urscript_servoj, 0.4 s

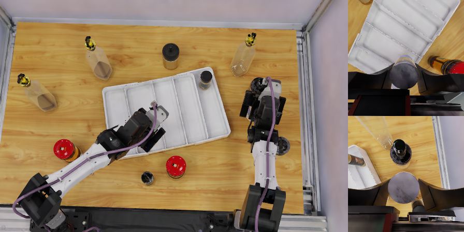R joints -9 90 55 -5 0 1, 411 -377 103, 74 -13 -66, -17 -98 0, 81. L joints -45 98 71 -24 0 0, 305 4 115, 45 -44 -78, -70 -71 0, 60. Camera 17 -92 1465, 25 1 -97, 3 -100 0
servoj([-0.1586, 1.5785, 0.9521, -0.0926, 0.0013, 0.0156]) # right
rq_move(26) # right
servoj([-0.7785, 1.7079, 1.2402, -0.4189, -0.0067, -0.0056]) # left
rq_move(86) # left

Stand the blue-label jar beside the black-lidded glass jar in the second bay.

servoj([-0.1582, 1.5786, 0.9520, -0.0873, -0.0007, 0.0175]) # right
rq_move(126) # right
servoj([-0.7806, 1.7179, 1.2307, -0.4102, -0.0086, -0.0064]) # left
rq_move(39) # left
